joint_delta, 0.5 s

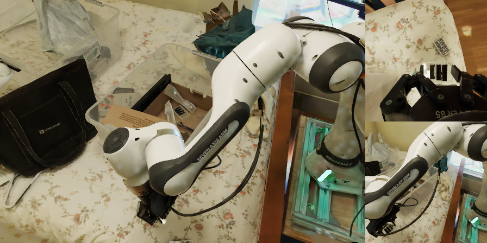R joints 25 37 16 -94 0 115 49, 468 407 172, -27 -4 -96, 16 98 -9, 64. Camera 282 707 994, 25 -60 -76, -93 -38 -1

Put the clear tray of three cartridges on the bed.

R508619504600478504421460
